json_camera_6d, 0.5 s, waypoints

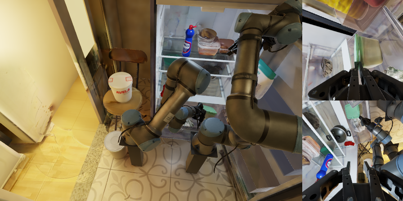R 420 -264 908, -44 34 83, -42 74 -53, 36. L 390 74 1296, 67 -2 74, -25 93 26, 5. Camera 1384, 0 -64 -77
{"right": {"position": [0.420, -0.264, 0.908], "rotation": [0.794, 0.580, 0.183, -0.418, 0.739, -0.527], "gripper": 0.036}, "left": {"position": [0.390, 0.074, 1.296], "rotation": [0.694, 0.360, -0.623, -0.253, 0.933, 0.257], "gripper": 0.005}}

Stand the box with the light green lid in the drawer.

{"right": {"position": [0.421, -0.263, 0.908], "rotation": [0.794, 0.580, 0.183, -0.419, 0.739, -0.527], "gripper": 0.036}, "left": {"position": [0.434, 0.076, 1.399], "rotation": [0.771, 0.401, -0.494, -0.324, 0.916, 0.238], "gripper": 0.000}}
